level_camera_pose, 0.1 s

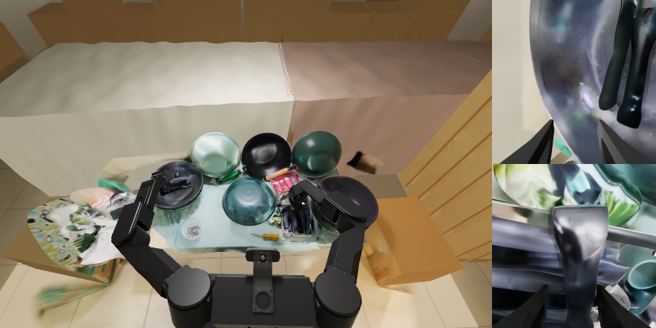R 250 1118 605, 0 100 0, -18 0 98, 43. L -469 1006 736, -20 72 66, 30 69 -66, 39. Camera 1171, -1 77 64, 100 1 0
R562780401500600500482500598043 L383752434480572566530569434039

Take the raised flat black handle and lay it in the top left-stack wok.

R562779401500600500482500598000 L387751432480569570525573436041
